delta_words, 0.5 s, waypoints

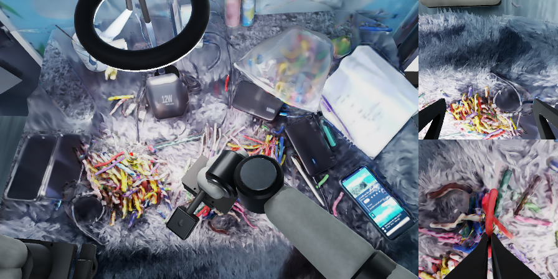R -22 642 143, -4 100 -5, -80 0 60, 3. L -253 529 10, 2 100 3, -100 2 8, 89. Camera 683, -4 92 39, 100 5 0

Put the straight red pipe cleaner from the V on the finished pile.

R up 23 away 1 cw 1 close 3 L right 1 down 2 near 2
